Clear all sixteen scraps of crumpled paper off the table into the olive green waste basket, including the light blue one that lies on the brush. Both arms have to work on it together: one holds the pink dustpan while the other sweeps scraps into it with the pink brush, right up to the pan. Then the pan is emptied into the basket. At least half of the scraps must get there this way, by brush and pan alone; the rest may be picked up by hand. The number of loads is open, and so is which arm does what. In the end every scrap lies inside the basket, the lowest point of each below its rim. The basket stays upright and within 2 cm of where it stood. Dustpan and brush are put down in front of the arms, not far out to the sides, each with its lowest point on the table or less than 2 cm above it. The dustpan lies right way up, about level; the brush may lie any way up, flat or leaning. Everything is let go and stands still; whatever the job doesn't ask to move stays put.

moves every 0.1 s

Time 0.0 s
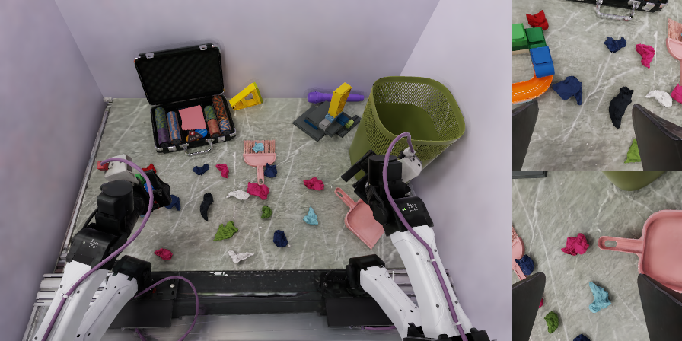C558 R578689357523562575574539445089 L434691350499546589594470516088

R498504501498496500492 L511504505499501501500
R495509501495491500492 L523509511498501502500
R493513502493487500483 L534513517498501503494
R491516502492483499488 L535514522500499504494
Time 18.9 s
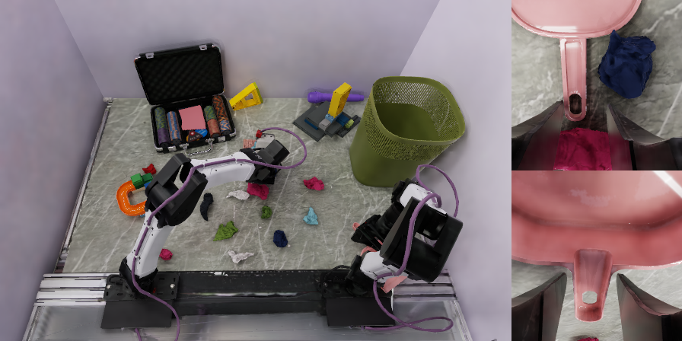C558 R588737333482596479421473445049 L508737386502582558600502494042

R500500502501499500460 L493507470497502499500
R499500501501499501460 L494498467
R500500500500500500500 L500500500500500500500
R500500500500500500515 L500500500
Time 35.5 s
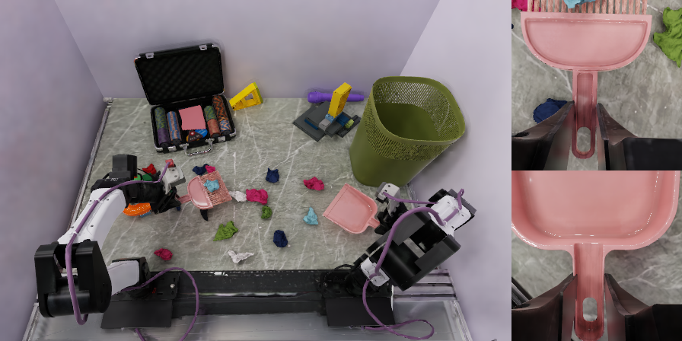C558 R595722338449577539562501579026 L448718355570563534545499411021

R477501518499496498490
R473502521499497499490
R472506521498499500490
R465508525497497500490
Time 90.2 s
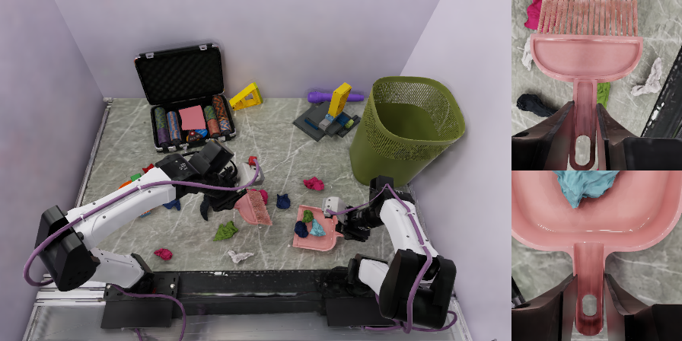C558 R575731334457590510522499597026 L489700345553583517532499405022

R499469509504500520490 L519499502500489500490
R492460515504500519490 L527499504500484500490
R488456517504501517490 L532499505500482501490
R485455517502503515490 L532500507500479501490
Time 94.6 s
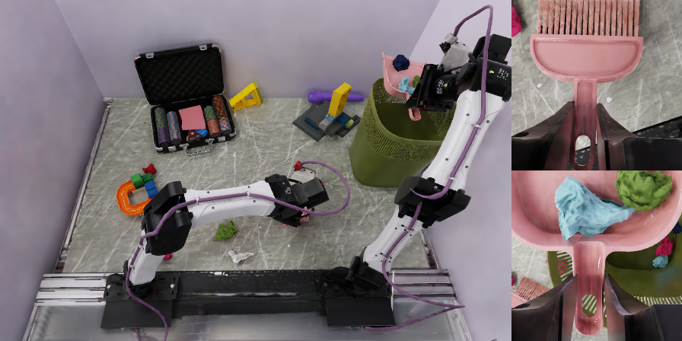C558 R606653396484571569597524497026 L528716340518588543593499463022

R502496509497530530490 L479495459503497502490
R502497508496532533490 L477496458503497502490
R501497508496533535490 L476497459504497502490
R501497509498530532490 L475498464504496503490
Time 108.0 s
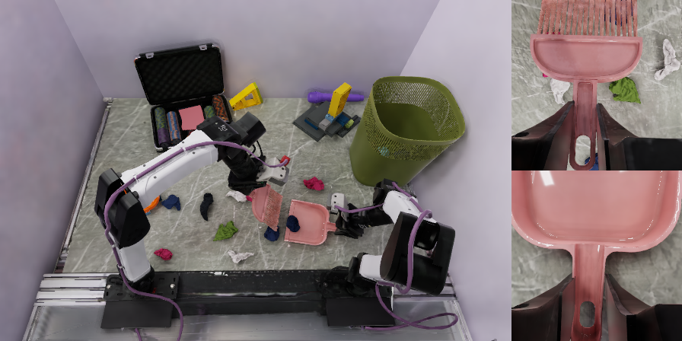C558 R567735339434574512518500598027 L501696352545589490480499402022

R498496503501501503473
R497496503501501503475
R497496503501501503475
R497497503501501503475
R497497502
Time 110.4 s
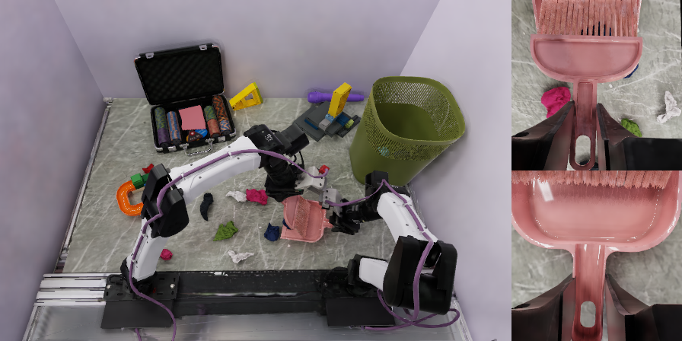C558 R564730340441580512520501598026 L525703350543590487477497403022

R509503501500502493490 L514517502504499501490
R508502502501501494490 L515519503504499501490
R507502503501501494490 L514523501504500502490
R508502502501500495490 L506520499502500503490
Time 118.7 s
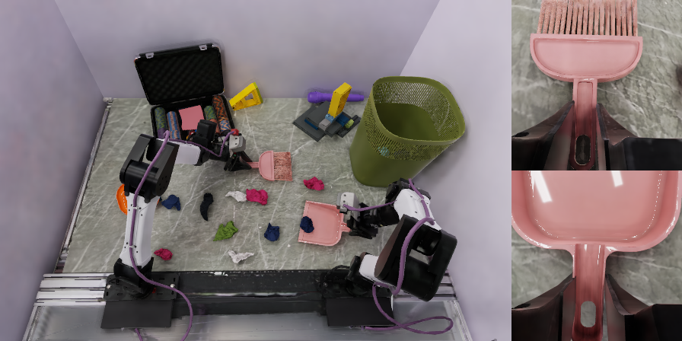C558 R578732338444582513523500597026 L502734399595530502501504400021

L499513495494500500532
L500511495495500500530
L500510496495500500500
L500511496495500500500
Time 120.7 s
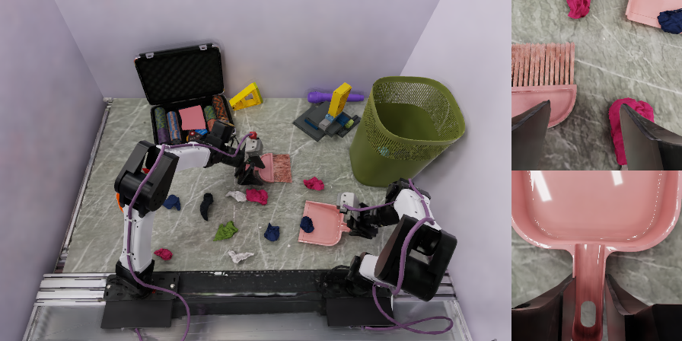C558 R578732338444582513523500597026 L513724380592537490493492401066

L527481479508502501500
L528480478508502500507
L527481481508501500506
L530483475508501501505
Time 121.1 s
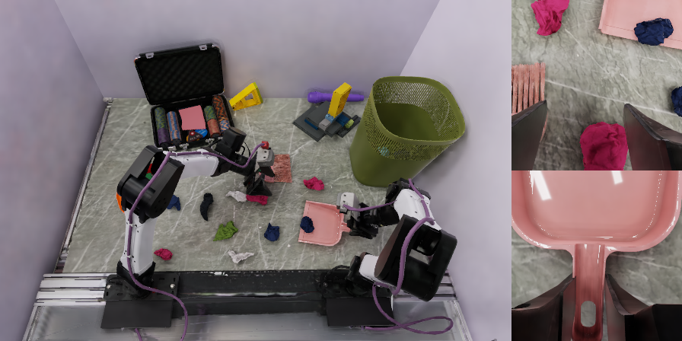C558 R578732338445582513523500597026 L521724371591539485488492401072

L527482480508501501500
L528483478508501500500
L528484480508500500500
L526485481508500500500
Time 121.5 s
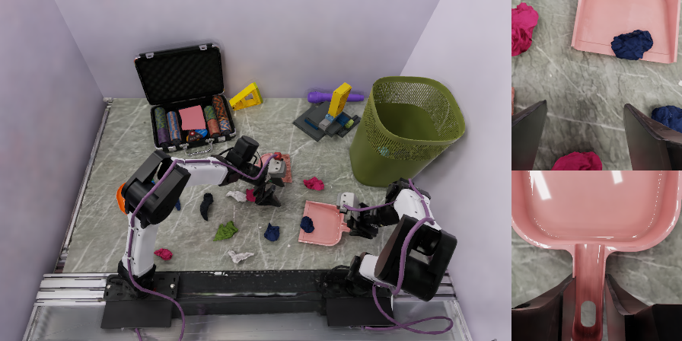C558 R578732338445582513523500597026 L528724362589541481483492402072

L531487476508501500500
L531489476508501499500
L524489484507500499500
L522491485507500499500
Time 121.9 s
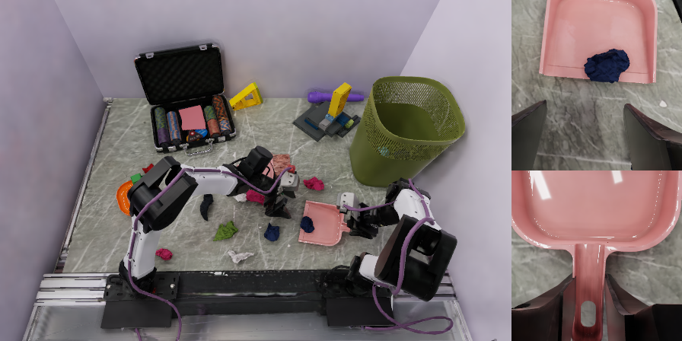C558 R578732338445582513523500597026 L535725353588542478478493403072

L520492489506499499500
L520494490506499499500
L520495489506499499500
L516496494506499499500
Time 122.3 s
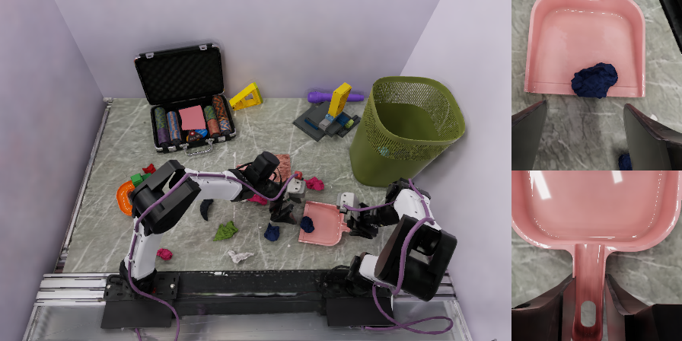C558 R578732338445582513523500597026 L540724349587542476476495403072

L514497496505498500500
L512499498505498500500
L512500497505498500500
L513499496505499500500
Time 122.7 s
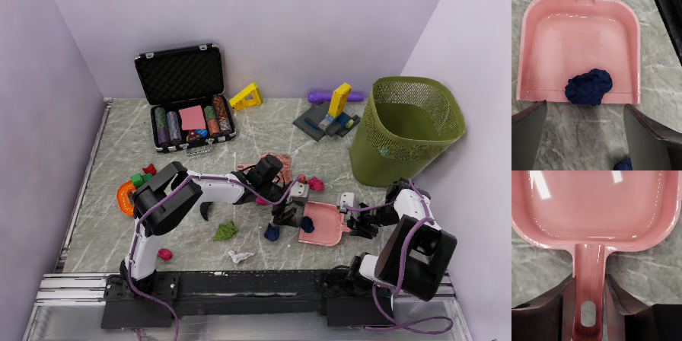C558 R578732338445582513523500597026 L541725346587543476476495403072

L513499497505499500500
L513499497505499499500
L512498499505498499500
L511496502505498499500
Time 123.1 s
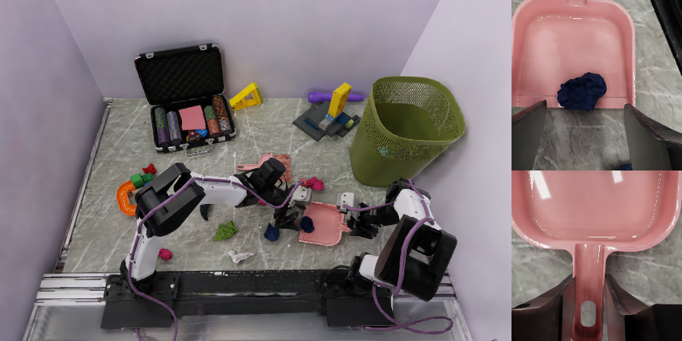C558 R578732338445582513523500597026 L543726344587543475475495403072

L510495503505498499500
L509495504505498499500
L509495504505498499500
L509494504505498499500
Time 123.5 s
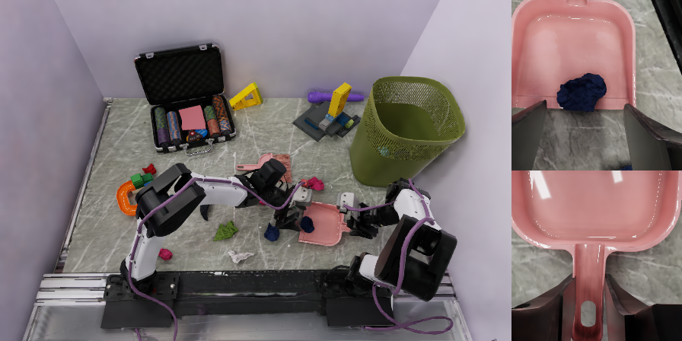C558 R578732338445582513523500597026 L543726344586544476475495403072

L508494504504498498500
L507493504504499498500
L505493505503499498500
L504494504
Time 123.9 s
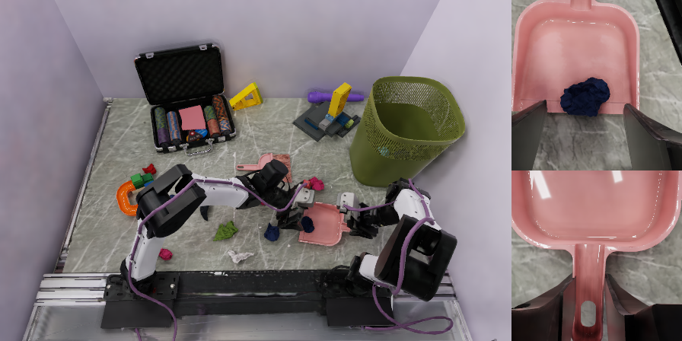C558 R578732338445582513523500597026 L544726345587544478477498403072

L502495502
L501498500
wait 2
L502501499
L504503498
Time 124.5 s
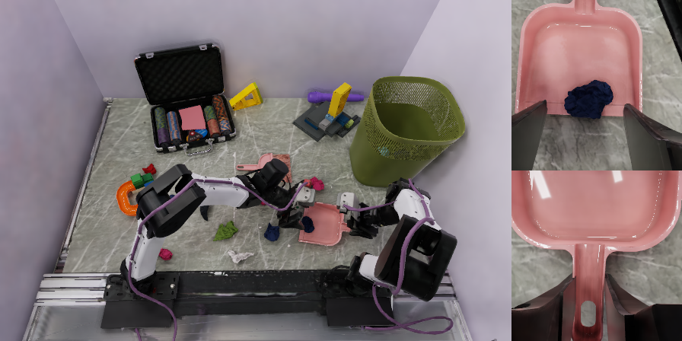C558 R578732338445582513523499597026 L545725345587544479477499403072

L506505498500501499500
L507508498
L507510498500501500500
L506508499
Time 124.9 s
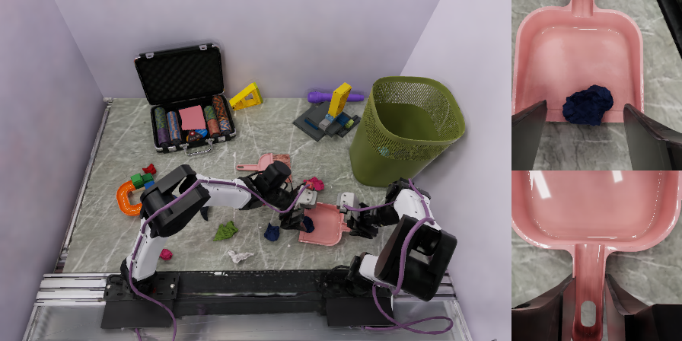C558 R578732338445582513523499597026 L547727345587543478476500403072

L506507499
L505507500500501499500
L505509500
L505510499
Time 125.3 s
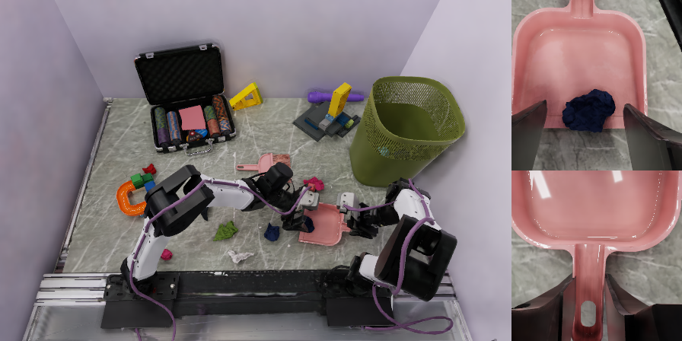C558 R578732338445582513523499597026 L549729345587543477475500403072

L505510498
L505507498
L504507499
L502508500
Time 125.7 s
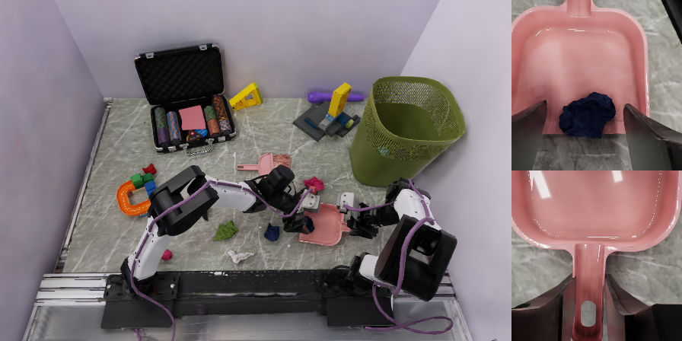C558 R578732338445582513523499597026 L550731344587543477474501403072

L500510500499500501500
L499511500
L498512499
L499512499
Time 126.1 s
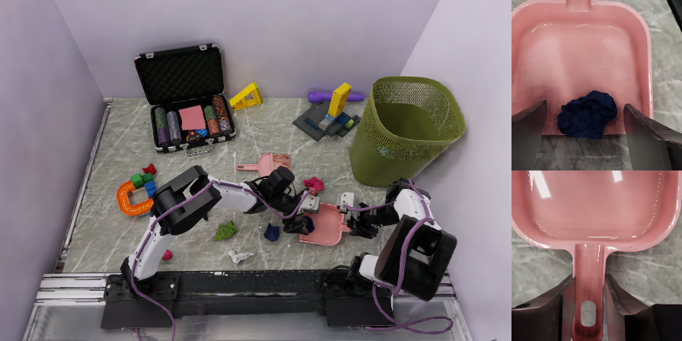C558 R578732338445582513523499597026 L550733344587543477474500403072

L499512499
L498510499499500501460
L497509498499500501460
L497506498499500501460
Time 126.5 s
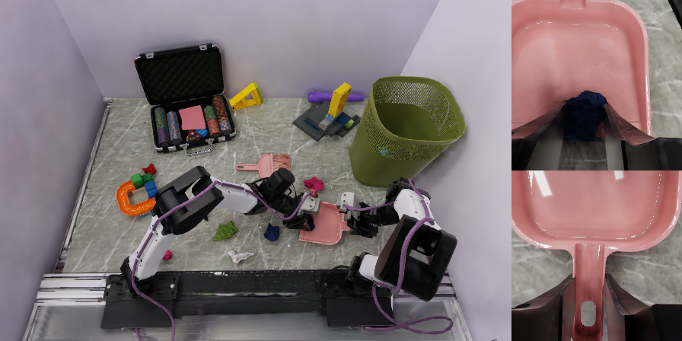C558 R579732339445582514523498597026 L550734343587543476474500404035

R499499497 L497506501499500501464
R499499497 L496506501499500501466
R499499497 L496506501499500501466
R498499497 L496506501499500501466
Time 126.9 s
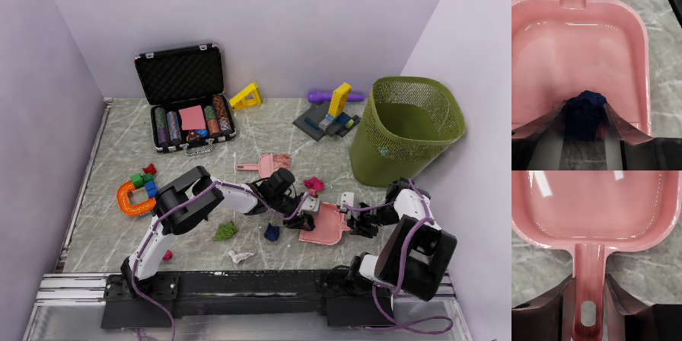C558 R579732339445583514523498597026 L550735344587543476474500404034

R498499497 L496506500
R498499497 L496505499
R499499497 L497505498
R499499498 L497505498
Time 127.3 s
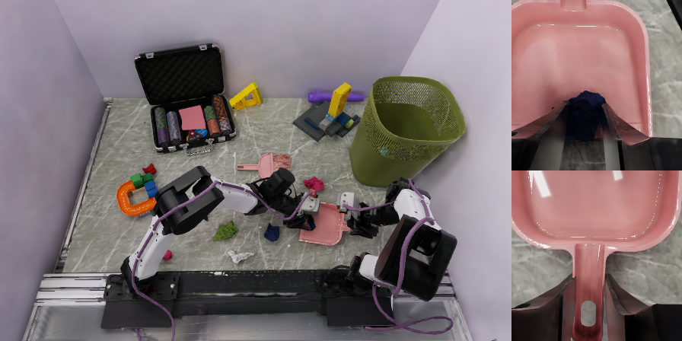C558 R579732338445583514523499597026 L551734343587542476473500404032

R498499498 L500500500500500500468
R498499498 L500500500500500500468
R498499498 L500500500500500500468
R499499499
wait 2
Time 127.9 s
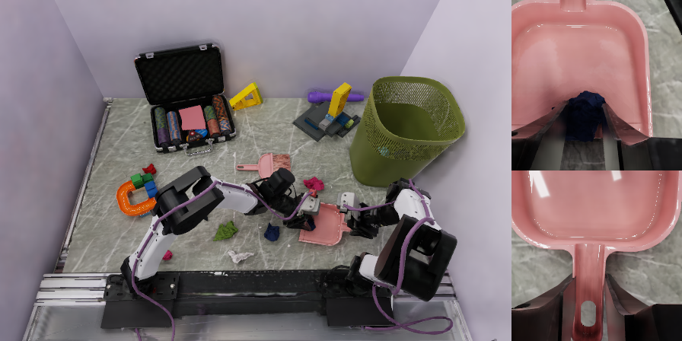C558 R579732338445583514523500597026 L551734343587541475472500404032

hold
L497500502
L494501503
L491501503
L490501503
L488501504
L485501505
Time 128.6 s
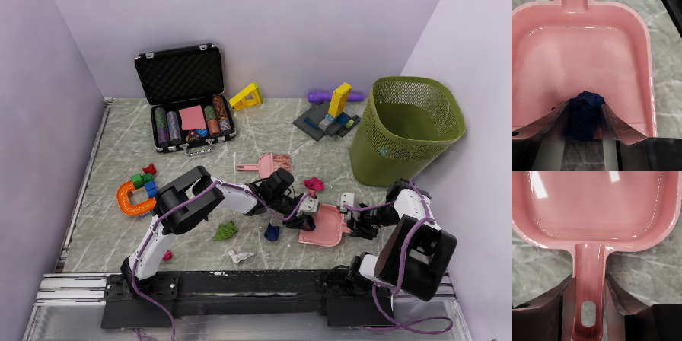C558 R578732337445582512523501597026 L550734343588540474471501404031

R501500503 L483501506
R501500504 L480501507499498503490
R501500504 L481502507499497504490
R502500505 L480502507499497504490
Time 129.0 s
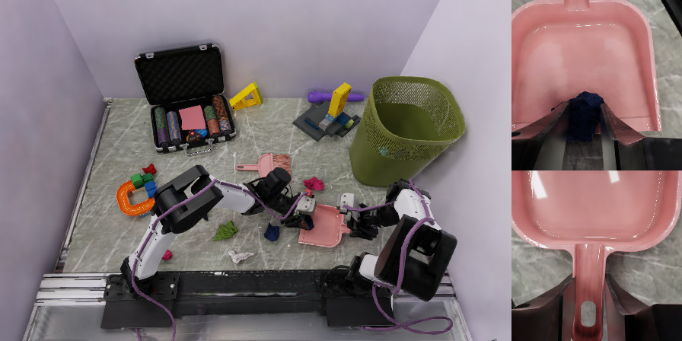C558 R578732337444582512523502597026 L549734344588539473470503405029

R502500505 L479502506499497504490
R502500505 L477502506498497505490
R502500505 L476502505498497505490
R502501504 L479502504497497505490
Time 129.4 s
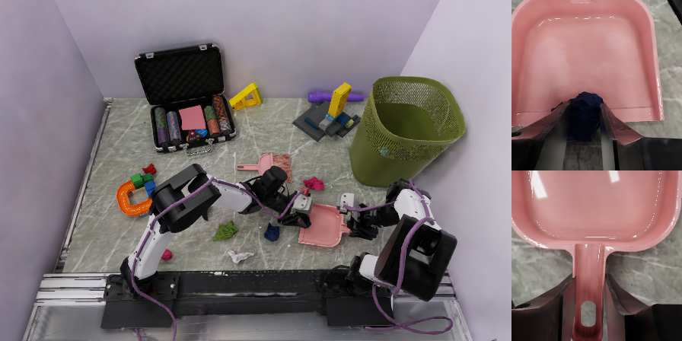C558 R578732337444582512523501597026 L547734345589538474471504404028

R502501504 L479501503497497505490
R502501504 L479500502497498505490
R502501503 L478500501497498505490
R502501502 L479499500497499505490
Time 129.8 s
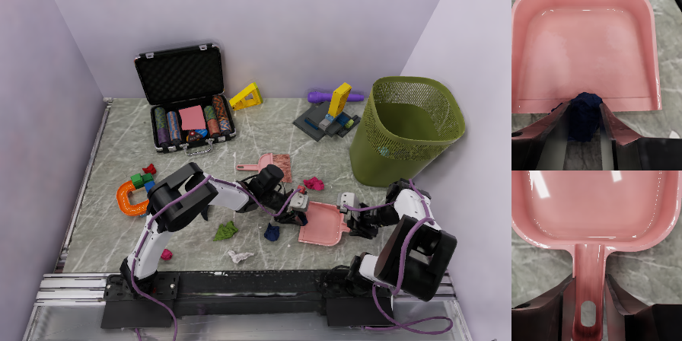C558 R578732338444582513523500597026 L544734347589539476472504404027

L480496499497499504490
L481494498497500504490
L482492497497500504490
L483489497497500504490
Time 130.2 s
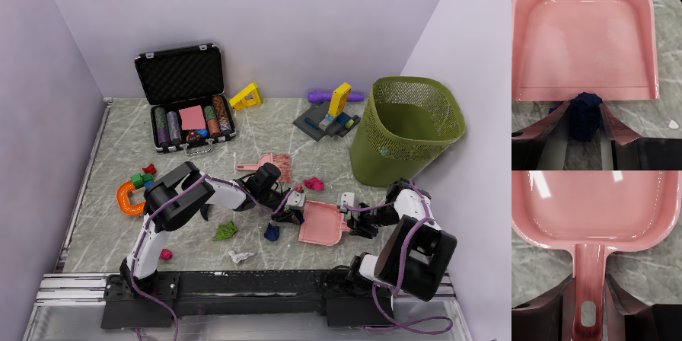C558 R578732338444582514523499597026 L542734348588540477473503404027

L485489496497500503490
L486487496497501502490
L487485496
R500500498 L487483496
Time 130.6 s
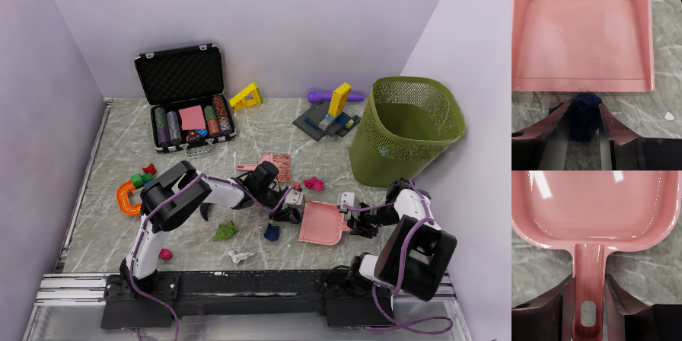C558 R578732338445582514523499597026 L540733348588542477474501403026

R500500498 L488483496
R500500498 L490483495
R500500498 L492484495
R499500498 L494484494
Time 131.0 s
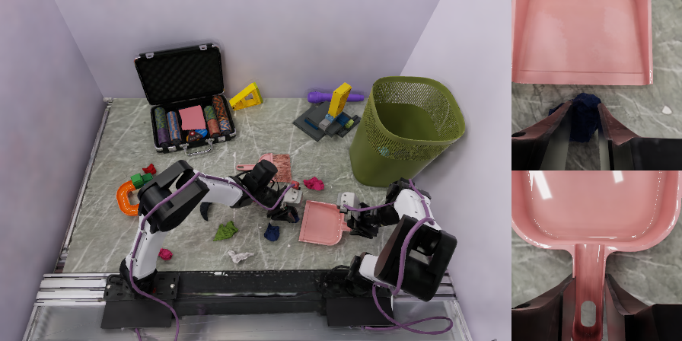C558 R579732338445582514523499597026 L538733348587543477474500403024

R499500498 L495484494
R499500498 L495484494
L495484494
L496485496
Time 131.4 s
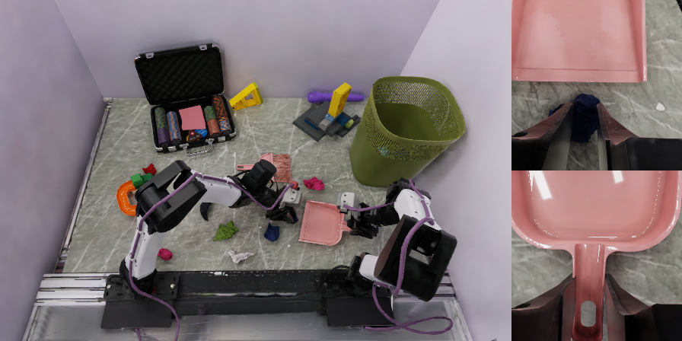C558 R579732338445582514523499597026 L537731347587543476474499403011

R499500498 L499488498501501497478
L501493499
hold
L502499501
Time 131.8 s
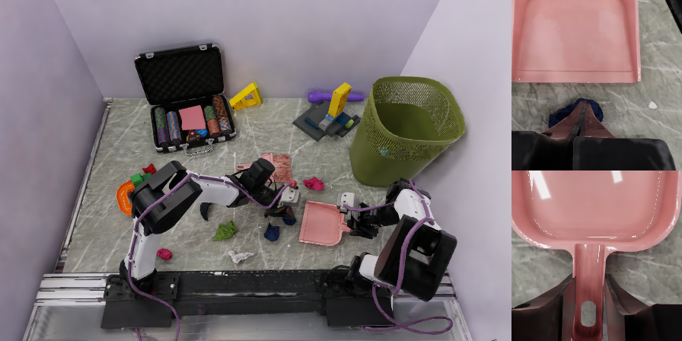C558 R578732338445582513523499597026 L536729347587542475473499404000

L500500500500500500500
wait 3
L499500501501498504514
L498500502502496507513
L496499504503493512533
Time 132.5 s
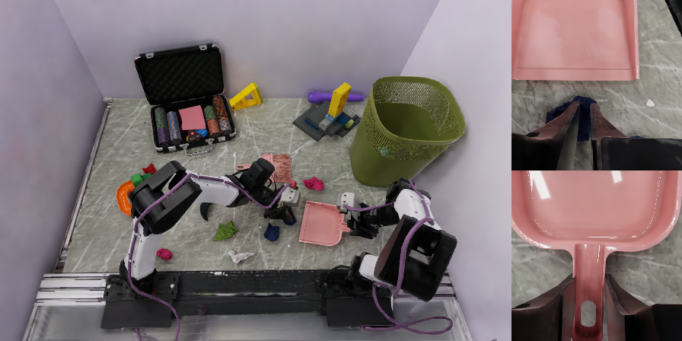C558 R578732338445582513523499597026 L535730346586545476474498404015

L496497509505489516522
L497495511506487519536
L499493511506487520522
L498495510505487522537
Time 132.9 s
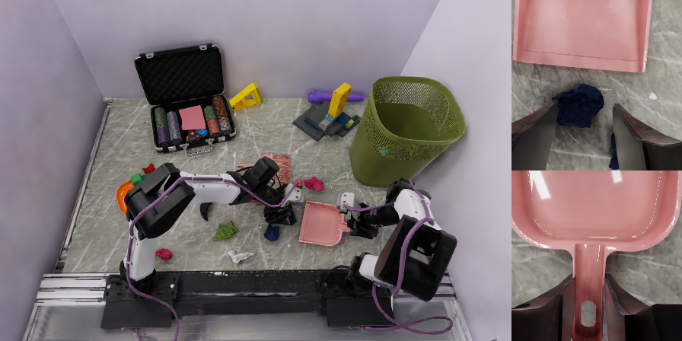C558 R578732338445582513523499597026 L534729348580557484482498402056

L495497511504486523523
L493499510503486522529
L493500508502487520514
L493502505501490515510
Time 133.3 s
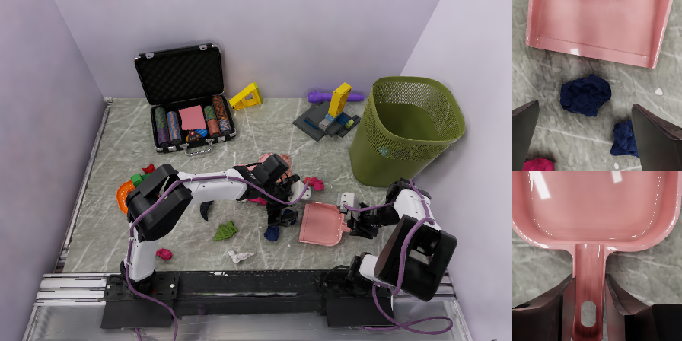C558 R578732338445582513523499597026 L533727350571570493491499400087

L496503504501492511500
L498504503501494507500
L501503503501496505500
L504500503502497503500
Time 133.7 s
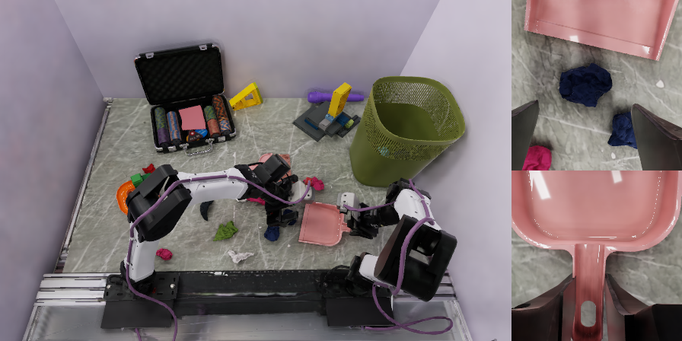C558 R578732338445582513523500597026 L531728350567574495495498400087

L505500503502497502500
L505500503502498502500
L503502502
L501504502
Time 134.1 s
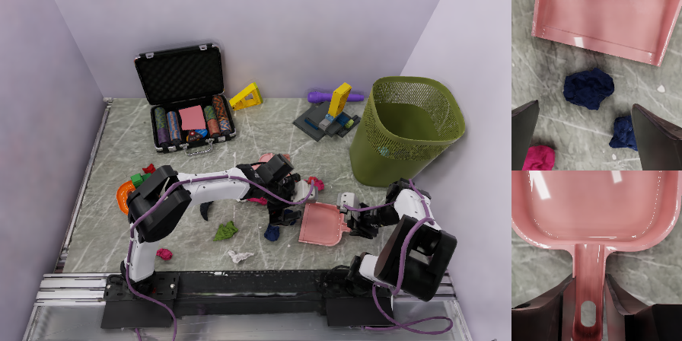C558 R578732338445582513523500597026 L532726351566575498497501400087

L499506501
L498507499
L499505499
L500502499
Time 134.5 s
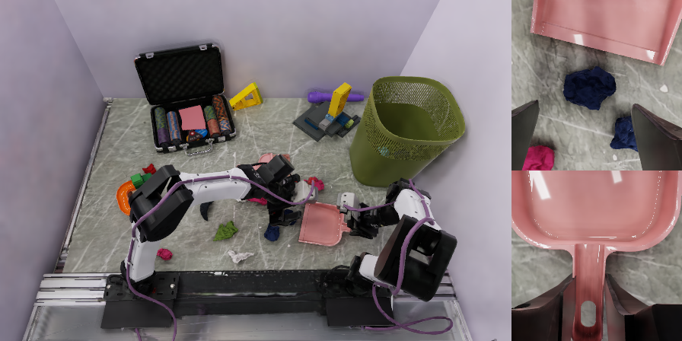C558 R578732338445582513523500597026 L532728351565576498497500400087

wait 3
L502502500
L504504500
L506506500
L508507500500500498500
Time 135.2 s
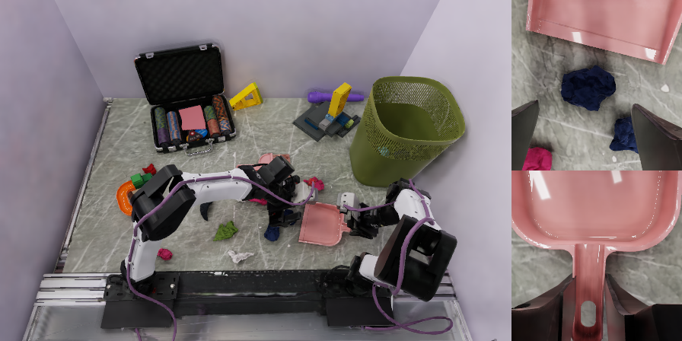C558 R578732338445582513523500597026 L532730351564577497497499400087

L510505501501500497500
L511503502502500496500
L509504502502500497500
L508506501502500497500
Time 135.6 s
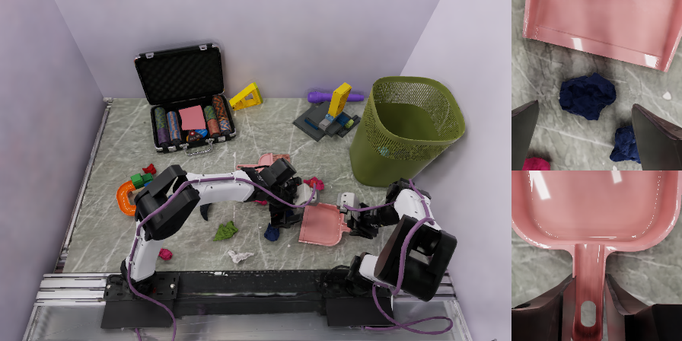C558 R578732338445582513523500597026 L534731351565576497497499400087

L506508501
L505509501
L503511500
L502513500
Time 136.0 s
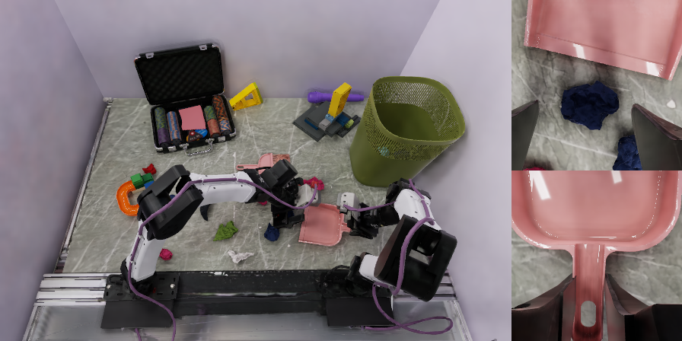C558 R578732338445582513523500597026 L535733351566575498497500400087

L501515499
L500515498
L498515497
L497515497
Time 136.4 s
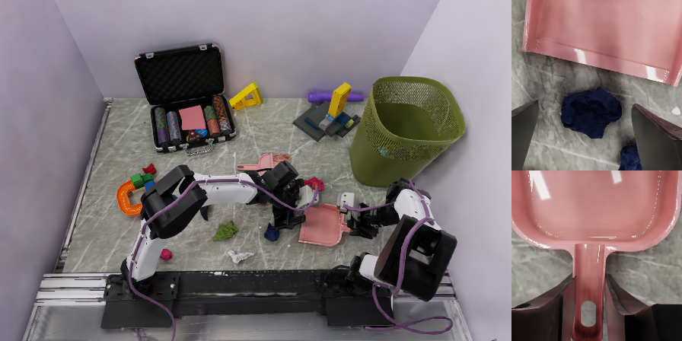C558 R578732338445582513523500597026 L537735351567574498497501400087

L496517497
L495518497
L495519497
L495519497499499502500
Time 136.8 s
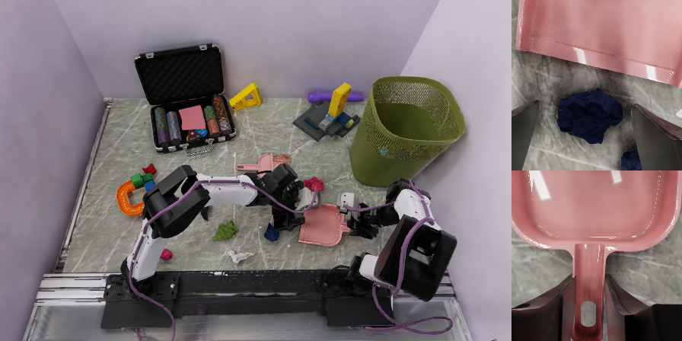C558 R578732338445582513523500597026 L536738351567574498497500400087

L496518497
L495518497
L495517497
L500500500500500500500
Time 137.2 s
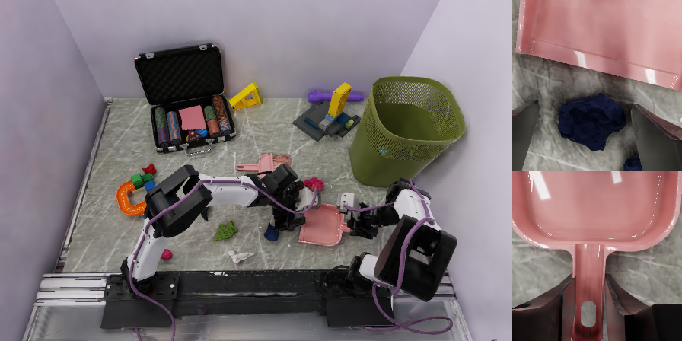C558 R578732338445582513523500597026 L537738352568574498497501400087

L500500500
hold
hold
L500500500500500500460
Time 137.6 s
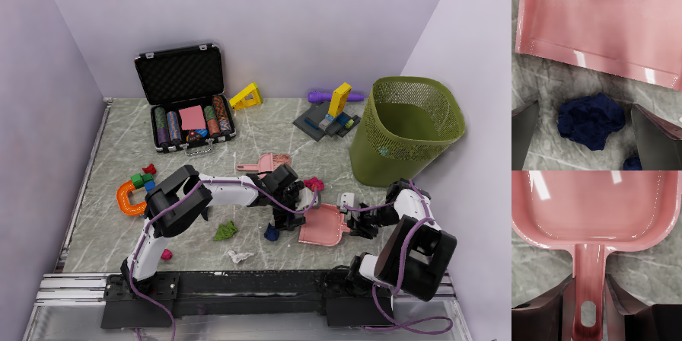C558 R578732338445582513523500597026 L537738351567574498497500400082

L500500500500500500460
L500500500500500500460
L500500500500500500460
L500500500500500500460
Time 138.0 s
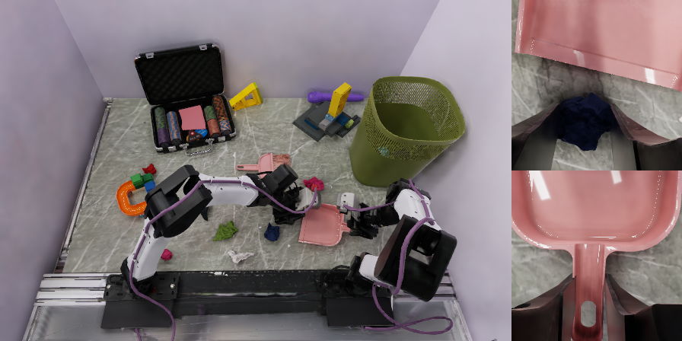C558 R578732338445582513523500597026 L537738351567574498497500400045

L500500500500500500460
L500500500500500500460
L500500500500500500460
L497485500
